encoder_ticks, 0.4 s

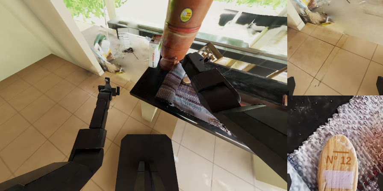R joints -48 12 25 -47 -26 -78 64, 679 -359 80, 15 -41 -90, -93 -36 0, 99. L joints 5 -9 1 83 -1 1 -32, 603 290 16, 84 13 -53, 4 -98 -18, 99. Torso joints 32. Base. Camera 220 24 545, 50 1 -87, 0 -100 -1
1501,2190,2338,1516,1747,1159,2781,99,2105,1945,2059,2998,2034,2055,1688,99,32,0,0,2048

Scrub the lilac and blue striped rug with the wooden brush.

1501,2171,2257,1573,1710,1202,2672,99,2105,1945,2059,2998,2034,2055,1688,99,32,0,0,2048
